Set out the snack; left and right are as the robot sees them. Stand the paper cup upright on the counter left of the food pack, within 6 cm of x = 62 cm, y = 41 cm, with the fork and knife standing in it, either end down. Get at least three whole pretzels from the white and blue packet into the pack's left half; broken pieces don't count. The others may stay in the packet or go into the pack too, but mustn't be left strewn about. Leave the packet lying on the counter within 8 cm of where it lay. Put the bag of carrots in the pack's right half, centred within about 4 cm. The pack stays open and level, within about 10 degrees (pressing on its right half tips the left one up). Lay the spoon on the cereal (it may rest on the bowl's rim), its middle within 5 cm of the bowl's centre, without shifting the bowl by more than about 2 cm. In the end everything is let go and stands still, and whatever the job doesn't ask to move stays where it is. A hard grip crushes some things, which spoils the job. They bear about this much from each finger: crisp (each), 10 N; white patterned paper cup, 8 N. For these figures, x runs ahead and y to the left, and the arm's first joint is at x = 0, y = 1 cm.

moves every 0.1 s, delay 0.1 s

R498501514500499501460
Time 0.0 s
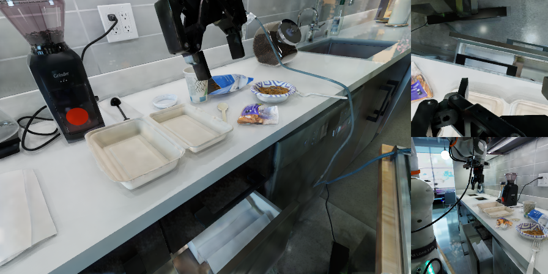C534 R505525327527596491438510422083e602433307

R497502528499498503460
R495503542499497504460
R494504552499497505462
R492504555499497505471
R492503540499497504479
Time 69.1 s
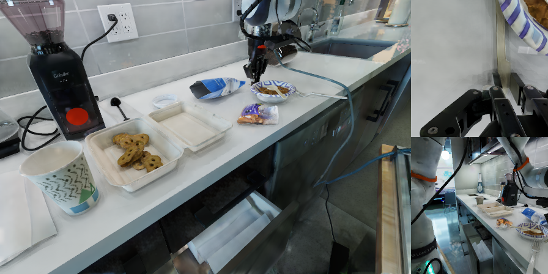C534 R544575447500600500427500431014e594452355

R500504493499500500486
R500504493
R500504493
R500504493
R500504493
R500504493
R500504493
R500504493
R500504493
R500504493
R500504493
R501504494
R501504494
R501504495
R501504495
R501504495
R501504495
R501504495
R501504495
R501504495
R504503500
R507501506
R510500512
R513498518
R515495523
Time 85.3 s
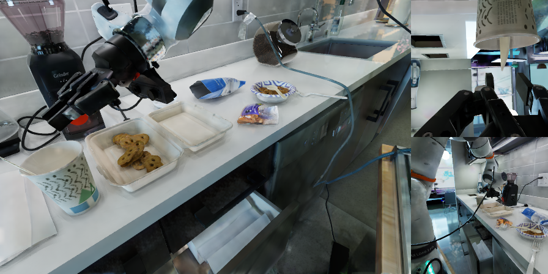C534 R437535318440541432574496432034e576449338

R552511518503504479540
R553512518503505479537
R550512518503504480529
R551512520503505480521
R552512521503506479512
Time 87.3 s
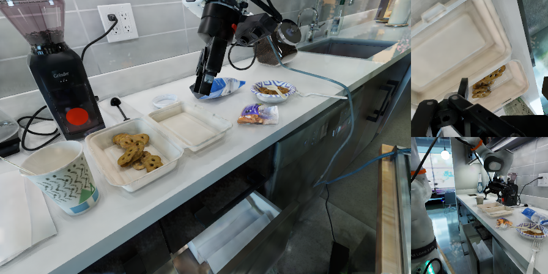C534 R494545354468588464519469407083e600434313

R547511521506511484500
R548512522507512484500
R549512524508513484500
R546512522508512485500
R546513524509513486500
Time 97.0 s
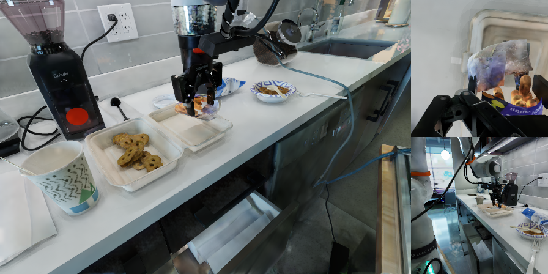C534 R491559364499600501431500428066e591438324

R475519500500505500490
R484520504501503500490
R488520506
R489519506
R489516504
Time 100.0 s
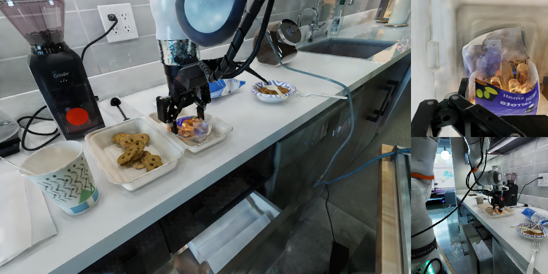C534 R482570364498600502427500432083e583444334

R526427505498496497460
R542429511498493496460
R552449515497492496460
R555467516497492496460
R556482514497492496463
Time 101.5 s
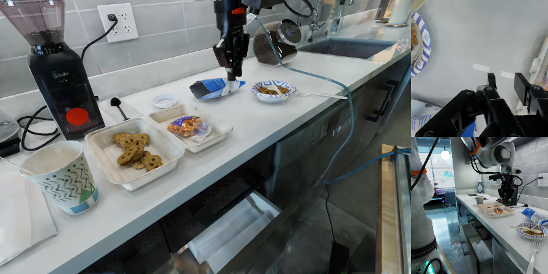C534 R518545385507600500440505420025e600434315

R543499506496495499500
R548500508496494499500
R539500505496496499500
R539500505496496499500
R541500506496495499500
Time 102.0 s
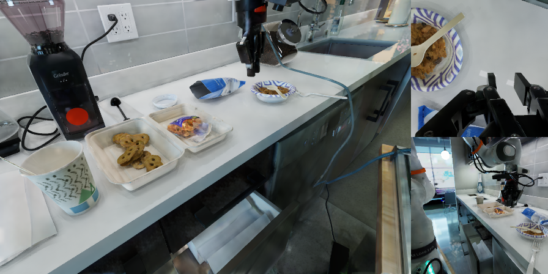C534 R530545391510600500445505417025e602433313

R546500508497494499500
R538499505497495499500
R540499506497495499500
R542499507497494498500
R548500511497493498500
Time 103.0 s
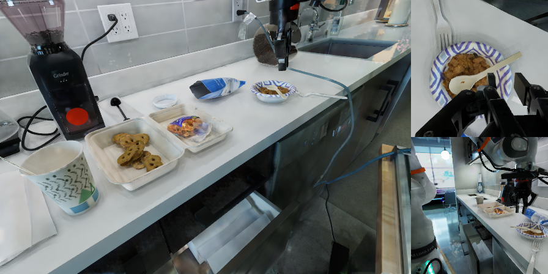C534 R557547404513599496455503411025e606433313

R540503507498494498500
R541506508497493498500
R545509511497493497500
R535508508497494498500
R532515509497494498500
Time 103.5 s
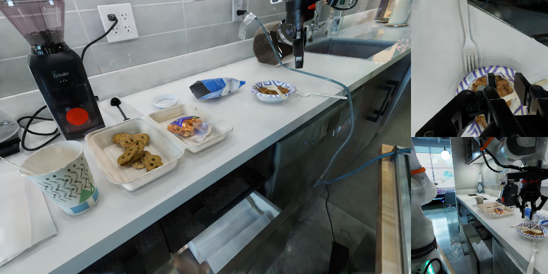C534 R571548409516599496460503408025e608433314

R528519508497494499500
R527521509498494499500
R525521509498495499500
R521518507498495500500
R516516505499496500500
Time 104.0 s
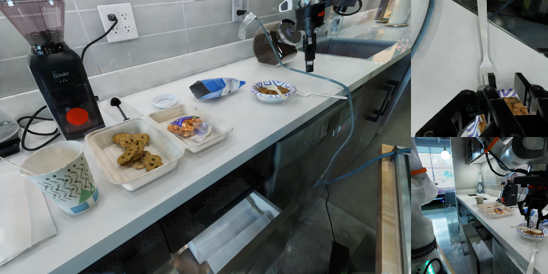C534 R581553413519598494464501407025e608433319

R513514504499496500500
R511512503499496500500
R510511502499497500500
R510510502499497501500
R510510502499497501500
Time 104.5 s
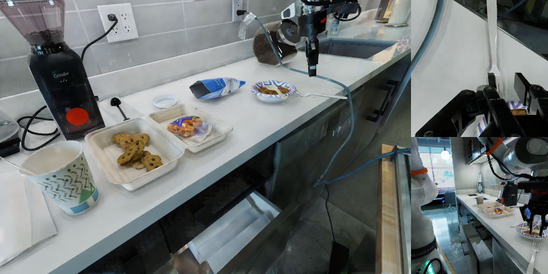C534 R584557415520598493467500406025e608434322

R510510502500497501500
R508508501
R506507499
R505505498
R505504498
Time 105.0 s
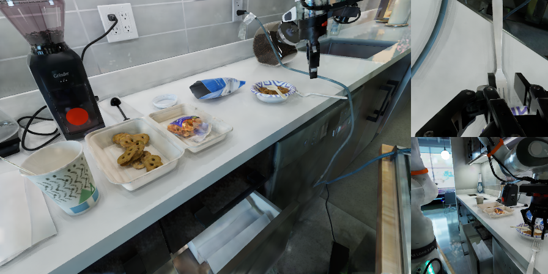C534 R586559416520598493468500405025e608434324

R505503498
R505503498
R504502498
R502501498
R500500498
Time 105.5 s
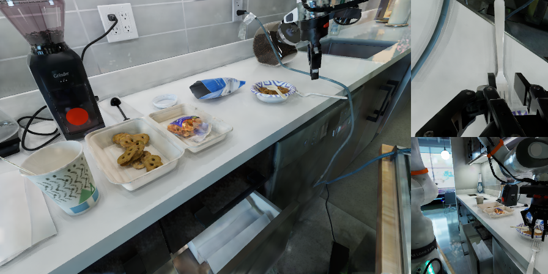C534 R587560416520598494469500405025e608434324

R498499498
R498498498
R499498498
R500498499
R500498499
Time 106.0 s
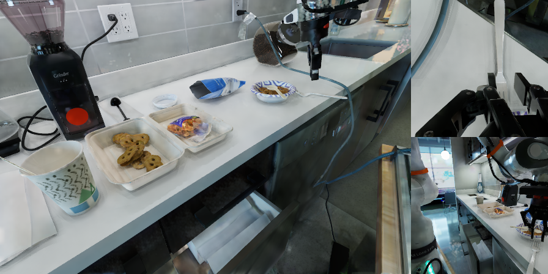C534 R587560416520598494470500405025e608434324

R500498499
hold
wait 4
R501511498
R502521497
R504528497499500500500
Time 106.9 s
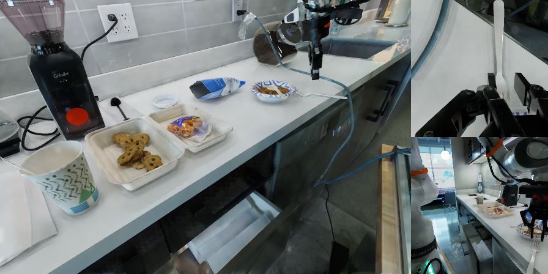C534 R587561416520598494470500405025e608434323

R504531499
R504529501
R504523504
R504518505
R504515506
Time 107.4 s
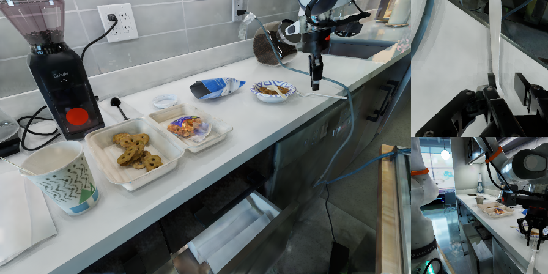C534 R588569413519598492470498405025e608435326

R505514506
R505513506
R505513506
R505514506
R505514506
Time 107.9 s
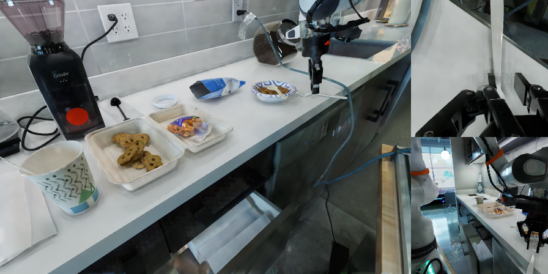C534 R589572413518598492470498405025e608435328

R505514506
R504512506
R504509506
R503507506
R503506506
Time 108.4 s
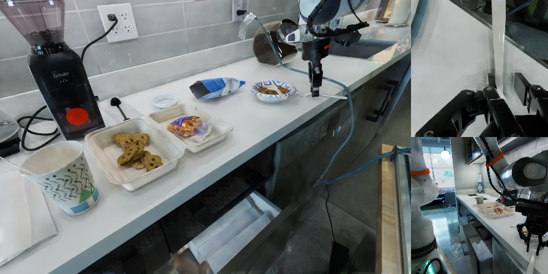C534 R589574413518598492470498405025e607436330

R503506506501500498474
R503506506501500498474
R502505505501500498477
R501504504501500499486
R499502503500500500492
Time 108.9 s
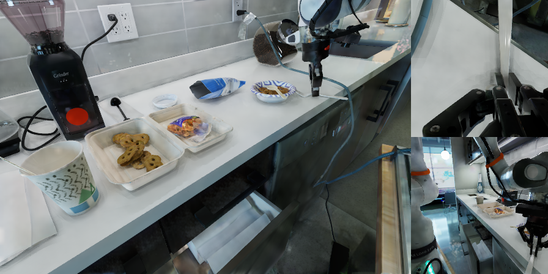C534 R590575414520598494470500405008e607436331

R499503502500500500492
R498503501500500500492
R498503501
R498502501
R499502501
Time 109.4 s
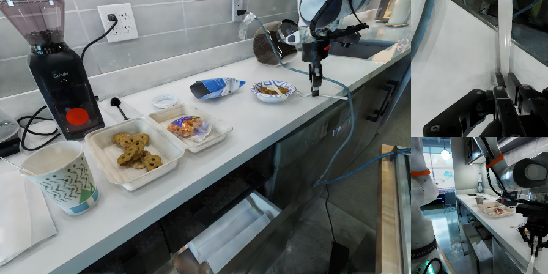C534 R590575414520598494470500405008e607436331

R499502501
R499502500
R499502500
R499502500
R499502500
R499502500
R499502500
R499502500
R499502500
R499502500
R499502500
R499502500
R499502500
R499502500
R506500499
R513498499
R516488498
R517478497
R507457492498497501493
R498436487497496502493
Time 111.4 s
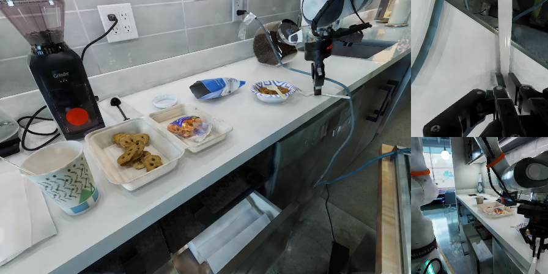C534 R593574415520598494469501405007e608436330

R477428475494493506493
R459429464492491509493
R464448466494492508493
R465462465494492508493
R467473464493492508493
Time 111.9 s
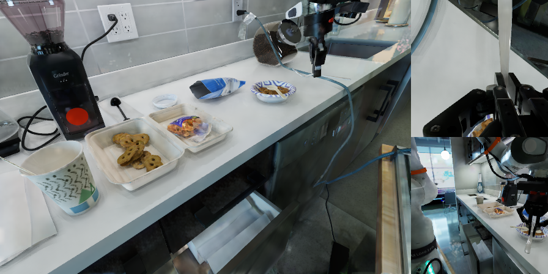C534 R586557411517598491475495403007e609433319

R464476462492492509493
R471479468493493507493
R469477468494493507493
R467476467494493508493
R462474464493492509493
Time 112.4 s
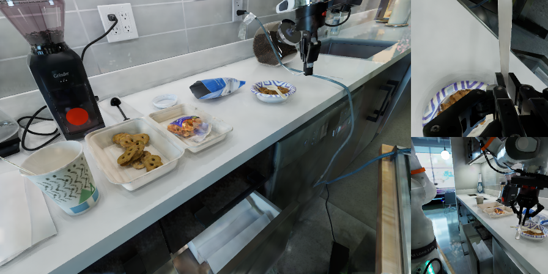C534 R573552402511598485484487402007e609433314

R469476469494493508493
R468476468494493508493
R466475466494492509493
R462474463494492510493
R469476469495493508493
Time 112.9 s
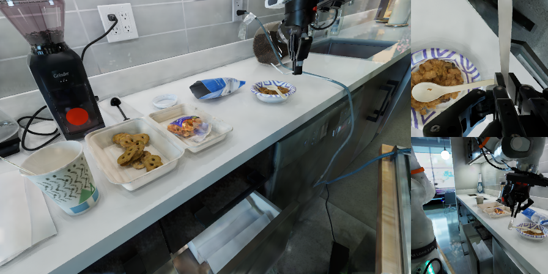C534 R561548394505598480493480402007e609432311

R469476468495493509493
R467475466494492509493
R463474463493491510493
R469476468495493509493
R468476468495493509493
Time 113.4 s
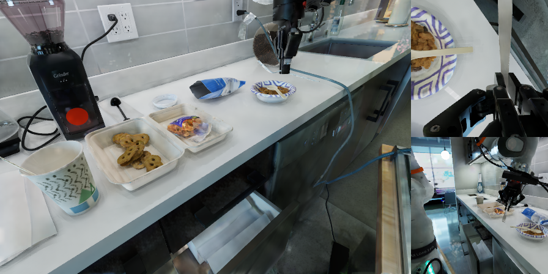C534 R549544385499597476501476403007e609432309

R467475466494492510493
R463474463494491510493
R470476469495493509493
R469476468495492509493
R467475466495492510493
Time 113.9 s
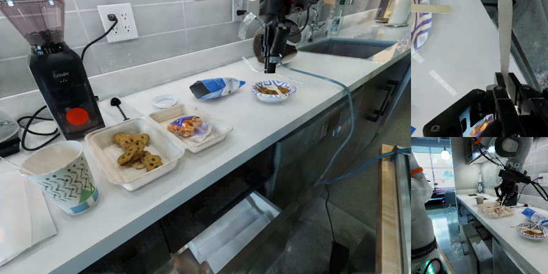C534 R537541377493596471510472405007e609432308

R463473463494491511493
R470476468495493509493
R469476468495492509493
R467475467495492510493
R463474464494491511493
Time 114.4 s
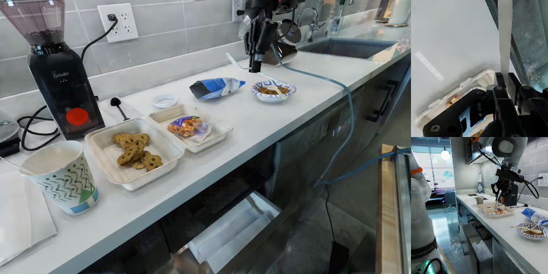C534 R525537369487594467519470407007e608432308

R470477469495492509493
R469477469495492510493
R466477468494492510493
R461476465494491511493
R468479470495492510493
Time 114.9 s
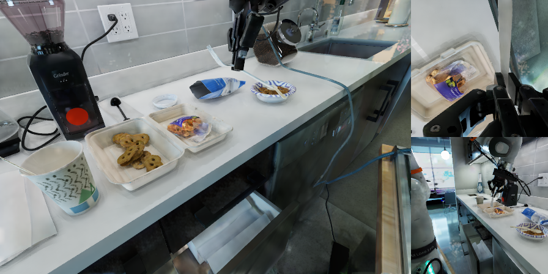C534 R515533362482591463527469409007e608432307

R466479470495492510493
R464478469495492511493
R460477467495491512493
R466479473496492510493
R465479473497492511493
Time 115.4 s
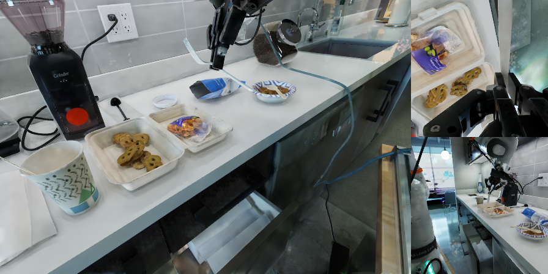C534 R503529352477588458536468413007e606432308

R462479472497492512493
R458477468496492513493
R466479473497493511493
R465479472497493511493
R463478471497493512493
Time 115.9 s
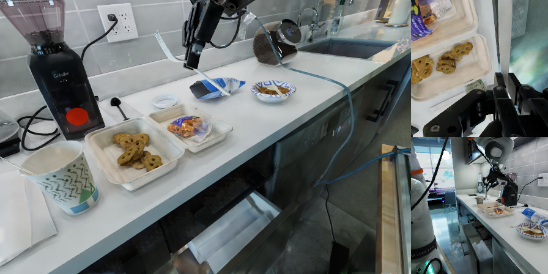C534 R490525343471584453546469417007e603433310

R458476468496492513493
R466478473497493511493
R465478472497493512493
R463477471497493513493
R459475468497493514493
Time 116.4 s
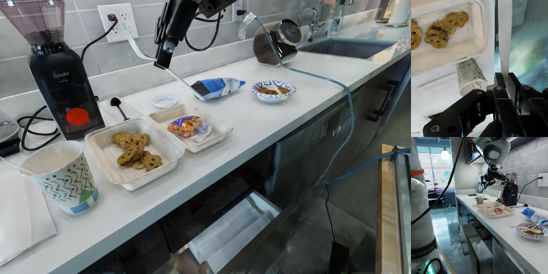C534 R478521336466580450553472420007e599434312

R466478472497493512493
R465477471497493512493
R463476471497493513493
R459474468497493514493
R466477472498494512493
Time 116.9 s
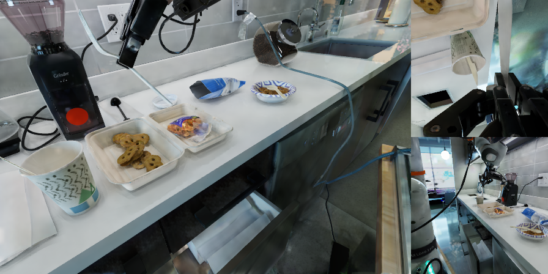C534 R465518327461575446560477424007e595435314

R466476471498493512493
R464475470498493513493
R459473468497493514493
R466476472497494512493
R465478471497493513493
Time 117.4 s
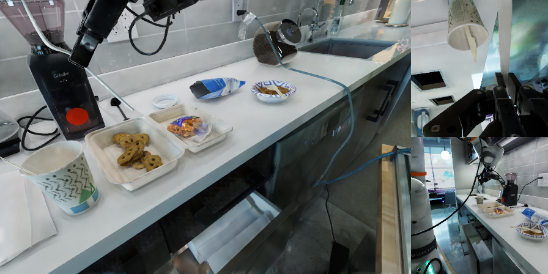C534 R453514319456570443566482427007e590437317

R462480470497493514493
R458480467497493515493
R466481471498494513493
R467490472498494513493
R467498472498493514493
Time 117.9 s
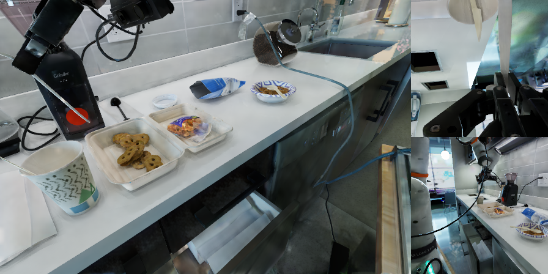C534 R441513311452564440571489431007e583440320

R464504471497493516493
R470515475497494514493
R477523481498495512493
R485513487498496509493
R492513492498497507493
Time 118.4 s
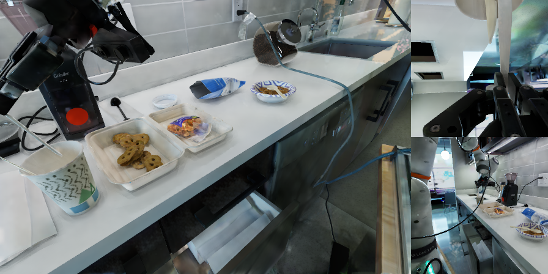C534 R432524305449558437575496434007e574445324

R495513495498498507493
R497505495499498506493
R499508494499498506493
R501507494499498506493
R501507494499499506493
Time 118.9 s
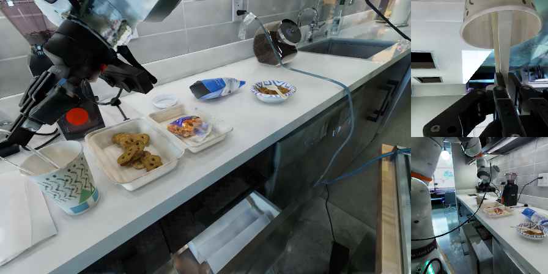C534 R431535305448557436576496435007e570449327

R502504494499499505493
R503501494500499505493
R503497494500498505493
R503493493500498505493
R502492493499499505493
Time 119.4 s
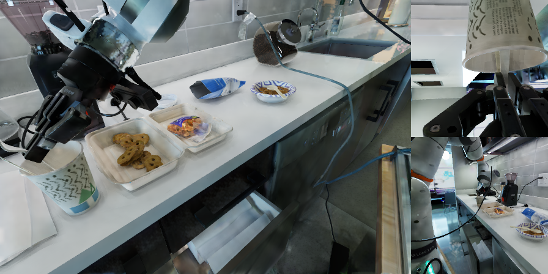C534 R431544306448557436576497435007e567451329

R502491494499499505493
R503492494499499505493
R503492494499499505493
R502489494499499505493
R502486494500499505493
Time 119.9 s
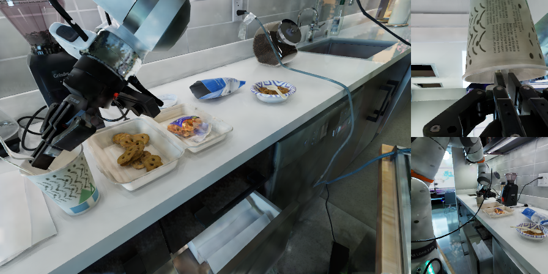C534 R431547306448557436576497435007e566453330

R502483494500499505533
R502481493500499505533
R502481493499498505531
R502481493499498505523
R503483494500499504515
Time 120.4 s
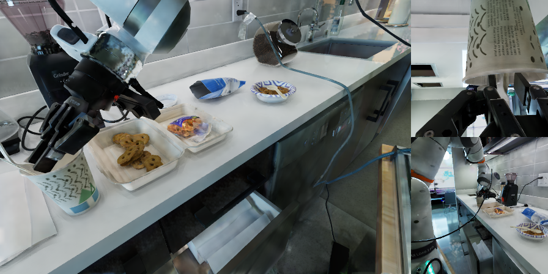C534 R431547306447556436576498435029e566453330

R504486497500499502507
R505491498
R505496499
R504499499
R503501499
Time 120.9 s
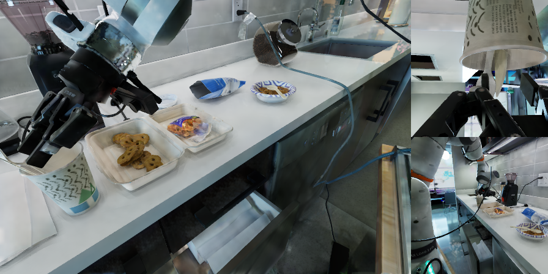C534 R431543305446555436577500436040e568451329

R501502499
hold
hold
hold
hold
R498500501
R498500501
R498500501
R498500501
R498500501
R498500501
R498500500
R498500500
R498500500
R498500500
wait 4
R503493504
R507485509
